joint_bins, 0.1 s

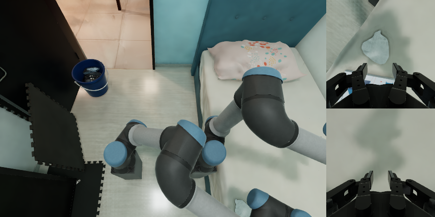R joints -287 -87 104 -107 -90 -47, -13 -766 698, 0 0 -100, -86 -50 0, 30. L joints -302 -49 71 -112 -90 -159, -276 -453 566, 0 0 -100, 61 -79 0, 50. Camera -180 34 1493, 47 -3 -88, -2 -100 2

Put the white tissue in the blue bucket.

128 128 128 128 128 128 91 128 128 128 128 128 128 149
